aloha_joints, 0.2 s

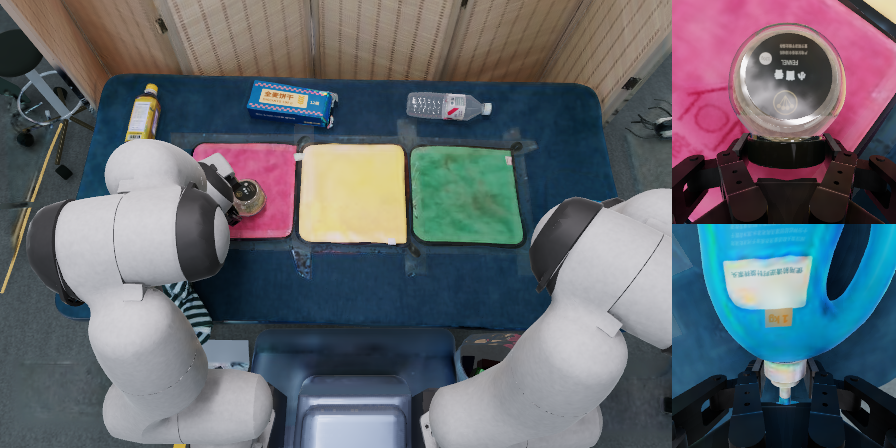R joints 4 14 -45 -153 30 160 -93, 280 -548 32, 0 0 -100, -35 -94 0, 33. L joints 1 16 5 -143 -47 161 57, 478 308 36, 16 -20 -97, -78 -62 0, 61. Camera -38 15 1141, 40 2 -92, 3 -100 -1
[0.026, 0.276, 0.081, -2.494, -0.820, 2.810, 0.992, 0.71, 0.073, 0.237, -0.783, -2.670, 0.518, 2.796, -1.618, 0.39]

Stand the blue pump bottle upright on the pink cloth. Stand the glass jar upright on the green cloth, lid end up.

[0.018, 0.252, 0.091, -2.507, -0.799, 2.801, 0.972, 0.24, 0.089, 0.224, -0.804, -2.676, 0.493, 2.793, -1.600, 0.00]
